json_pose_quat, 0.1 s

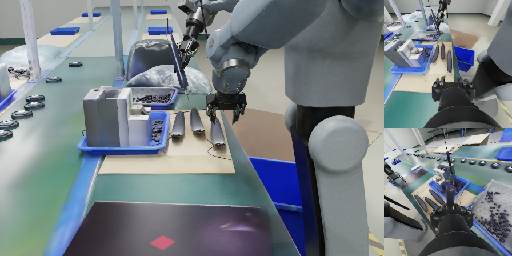R 368 -425 166, 36 56 -74, 63 -74 -25, 30. L 277 47 129, -4 -68 -73, -100 6 0, 45. Camera 431 1089 480, -7 -94 -33, -100 7 -1
{"right": {"position": [0.368, -0.425, 0.166], "rotation": [0.227, -0.890, -0.283, -0.276], "gripper": 0.030}, "left": {"position": [0.277, 0.047, 0.129], "rotation": [0.269, 0.637, -0.677, 0.252], "gripper": 0.045}}

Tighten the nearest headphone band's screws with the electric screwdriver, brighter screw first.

{"right": {"position": [0.372, -0.444, 0.141], "rotation": [0.219, -0.898, -0.272, -0.269], "gripper": 0.000}, "left": {"gripper": 0.046}}
